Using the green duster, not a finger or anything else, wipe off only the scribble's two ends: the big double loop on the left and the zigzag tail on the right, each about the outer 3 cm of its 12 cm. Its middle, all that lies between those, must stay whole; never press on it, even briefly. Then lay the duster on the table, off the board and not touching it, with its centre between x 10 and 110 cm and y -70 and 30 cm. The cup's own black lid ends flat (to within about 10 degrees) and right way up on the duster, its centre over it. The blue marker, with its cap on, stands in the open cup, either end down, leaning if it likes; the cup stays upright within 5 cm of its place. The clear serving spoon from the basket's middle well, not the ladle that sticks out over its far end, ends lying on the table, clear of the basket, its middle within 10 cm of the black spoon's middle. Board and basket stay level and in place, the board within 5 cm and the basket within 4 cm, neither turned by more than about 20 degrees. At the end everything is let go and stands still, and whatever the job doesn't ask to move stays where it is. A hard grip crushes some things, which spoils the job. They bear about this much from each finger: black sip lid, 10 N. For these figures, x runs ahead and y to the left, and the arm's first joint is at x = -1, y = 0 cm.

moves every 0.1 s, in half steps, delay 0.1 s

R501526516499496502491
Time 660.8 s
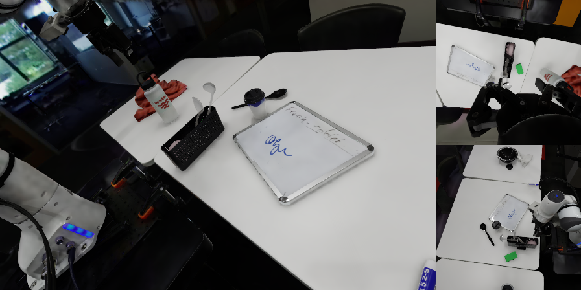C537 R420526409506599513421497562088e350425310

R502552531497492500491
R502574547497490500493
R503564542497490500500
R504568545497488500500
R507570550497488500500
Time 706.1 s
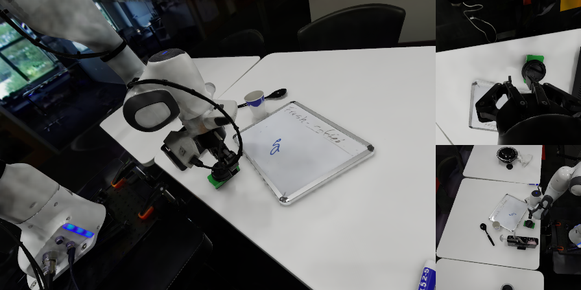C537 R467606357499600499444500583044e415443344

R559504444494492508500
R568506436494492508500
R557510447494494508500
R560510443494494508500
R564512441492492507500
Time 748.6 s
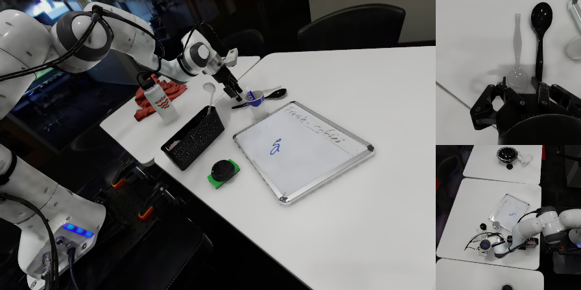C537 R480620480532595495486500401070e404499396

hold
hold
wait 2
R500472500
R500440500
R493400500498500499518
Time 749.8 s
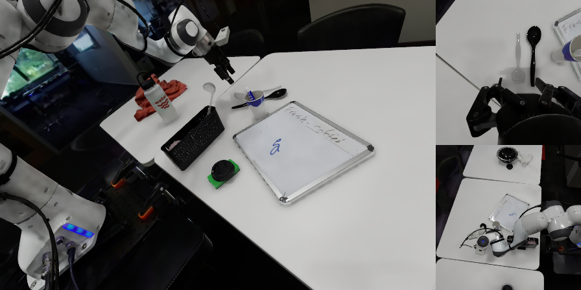C537 R478593483533594498487503401088e402481394

R482480477492500501500
R491504478493502502500
R498510483494502501500
R500504490
R502498494
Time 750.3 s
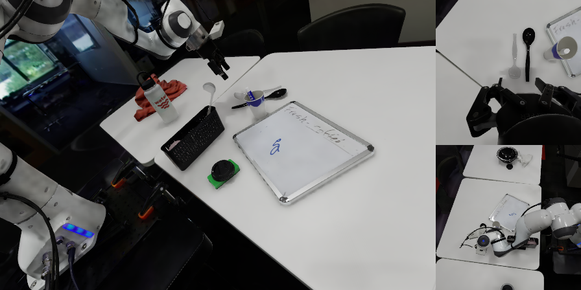C537 R476591481531595496487501401088e400475393

R504496498
R504494501
R504494501
R505496504
R505498504
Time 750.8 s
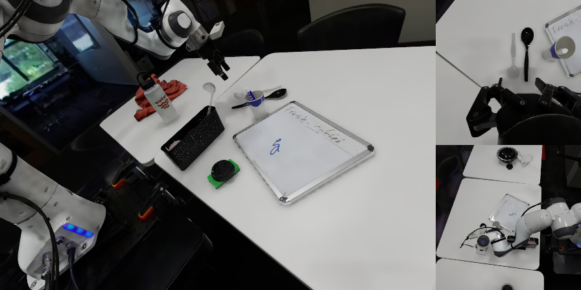C537 R476590480531595495486500401088e400475393

R503500502
R502500504
hold
hold
R502504501
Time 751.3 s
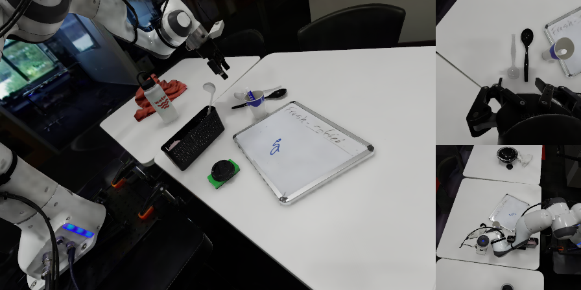C537 R476590480532595495486499401088e400475393

R502504501
R502504501
R502504501
R502504501
R502504501
R502504501
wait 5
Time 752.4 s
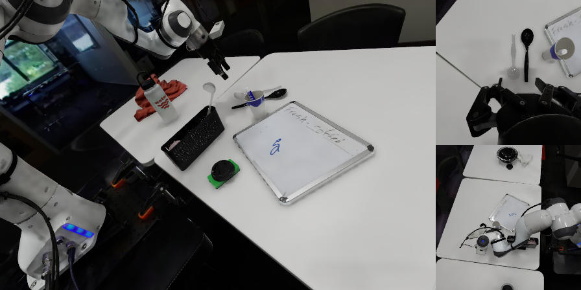C537 R476590480532595495486500401088e400475393

hold
hold
hold
hold
hold
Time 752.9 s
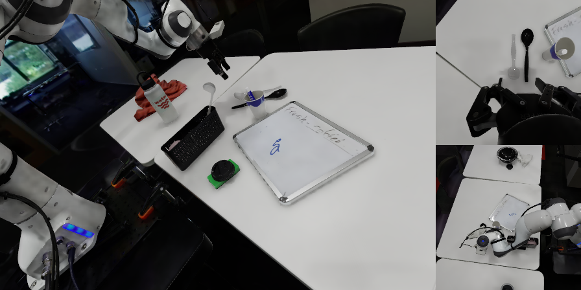C537 R476590480532595495486500401088e400475393

hold
hold
hold
hold
hold
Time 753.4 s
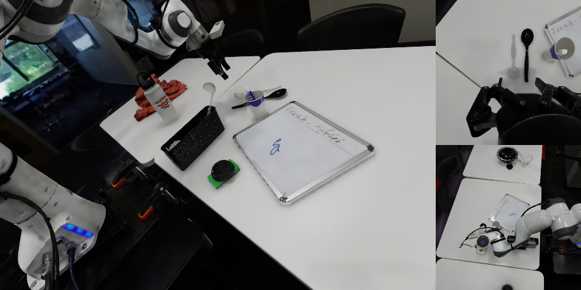C537 R476590480532595495486500401088e400475393

done
